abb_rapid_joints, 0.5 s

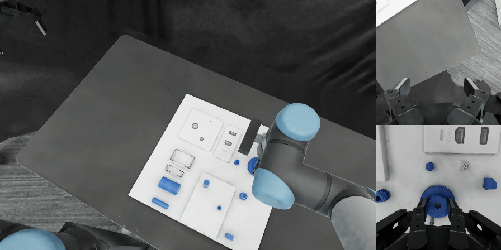R joints -178 -77 127 -141 -90 -88, 445 -101 40, 0 0 -100, 100 0 0, 31. L joints -167 -104 100 -86 -90 133, 351 469 363, -1 0 -100, -87 50 1, 85. Camera 154 -10 766, 39 19 -90, 44 -90 0
T_ROB_R: MoveAbsJ [-178.4,-76.7,127.0,-140.6,-89.7,-88.3], vmax, fine, tool0;
T_ROB_R: g_MoveTo 31.0;
T_ROB_L: MoveAbsJ [-166.8,-103.5,100.3,-86.5,-90.0,133.0], vmax, fine, tool0;
T_ROB_L: g_MoveTo 84.7;

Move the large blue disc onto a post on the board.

T_ROB_R: MoveAbsJ [-178.4,-76.5,127.1,-141.0,-89.7,-88.3], vmax, fine, tool0;
T_ROB_R: g_MoveTo 4.6;
T_ROB_L: g_MoveTo 84.5;
